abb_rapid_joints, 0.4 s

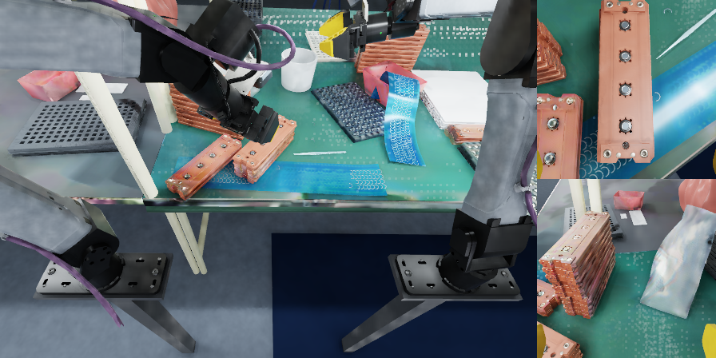R joints 7 122 101 -27 -71 -44, 475 -99 233, 12 96 -25, 99 -13 -2, 80. L joints -48 74 54 -33 -9 -12, 246 72 164, 50 -34 -80, -55 -83 0, 88. Camera -178 43 498, 64 -3 -77, -1 -100 3
T_ROB_R: MoveAbsJ [6.7,121.5,100.9,-26.8,-70.6,-44.4], vmax, fine, tool0;
T_ROB_R: g_MoveTo 80.1;
T_ROB_L: MoveAbsJ [-48.2,74.5,53.8,-32.8,-8.8,-12.0], vmax, fine, tool0;
T_ROB_L: g_MoveTo 88.4;

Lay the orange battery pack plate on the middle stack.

T_ROB_R: g_MoveTo 79.8;
T_ROB_L: MoveAbsJ [-57.8,48.3,42.8,-34.7,-20.1,-15.4], vmax, fine, tool0;
T_ROB_L: g_MoveTo 89.4;
